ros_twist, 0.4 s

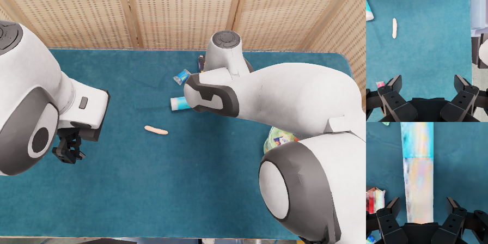R 597 -53 33, -1 0 -100, -97 -25 1, 72. L 326 244 312, -2 1 -100, -100 3 2, 85. Camera 169 8 872, 36 3 -93, 12 -99 1

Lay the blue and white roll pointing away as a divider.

right_twist: {linear: {x: 0.000, y: -0.001, z: -0.003}, angular: {x: 0.00, y: 0.00, z: 0.00}}
right_gripper: {position: 0.032}
left_twist: {linear: {x: 0.000, y: 0.000, z: 0.000}, angular: {x: 0.00, y: 0.00, z: 0.00}}
left_gripper: {position: 0.085}
